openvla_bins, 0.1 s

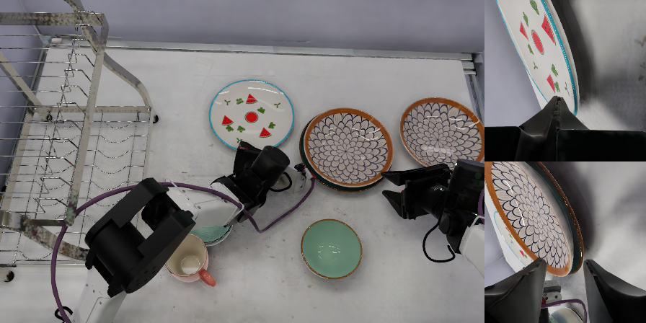R 314 47 906, -18 -30 94, 16 93 33, 39. L 9 -35 987, 13 -50 85, -14 84 52, 0. Camera 908, 1 -43 -90

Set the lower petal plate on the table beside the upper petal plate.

126 128 128 128 127 126 112 128 127 127 128 128 128 0
